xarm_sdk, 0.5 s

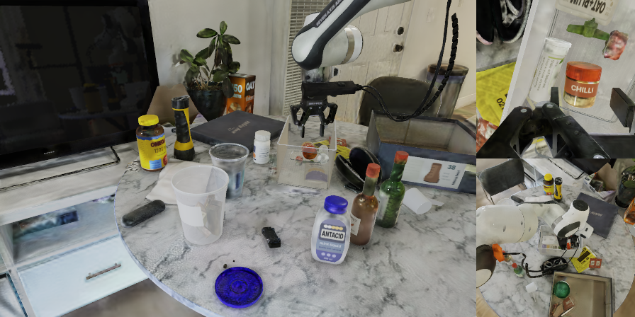R 697 -153 89, -5 -2 -100, 60 80 -5, 57. Camera 149 607 458, 69 -57 -45, -64 -77 0
arm.set_servo_cartesian([696.8, -153.0, 88.6, -177.3, -1.8, 143.2])
arm.set_gripper_position(547)

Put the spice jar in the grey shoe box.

arm.set_servo_cartesian([716.1, -155.0, 33.9, -179.5, -0.3, 142.8])
arm.set_gripper_position(538)
